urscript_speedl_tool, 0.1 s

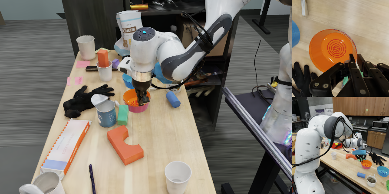R -25 648 798, -5 98 22, 31 22 -92, 14. Camera 716, 0 61 79, 100 1 0

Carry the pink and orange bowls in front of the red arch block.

speedl(in_tool([0.000, 0.000, 0.000, 0.03, 0.02, 0.01]), a=5)
rq_move(151)
